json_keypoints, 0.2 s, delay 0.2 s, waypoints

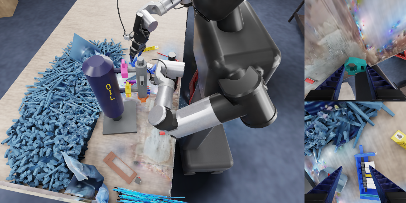R 351 -377 81, 35 0 -94, -57 -79 -21, 76. L 160 -72 45, -1 -9 -100, -65 -76 8, 56. Camera 278 469 887, -3 -53 -85, -100 5 0
{"right": {"points": [308.8, -377.0, 193.3, 378.0, -338.9, 91.0, 323.1, -415.5, 70.7]}, "left": {"points": [161.3, -61.4, 164.1, 135.0, -100.5, 47.4, 184.2, -42.9, 41.7]}}

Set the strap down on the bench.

{"right": {"points": [311.1, -382.6, 192.2, 359.9, -343.4, 78.9, 306.5, -423.9, 69.7]}, "left": {"points": [175.2, -88.3, 151.5, 162.4, -100.2, 31.4, 189.6, -76.7, 31.6]}}
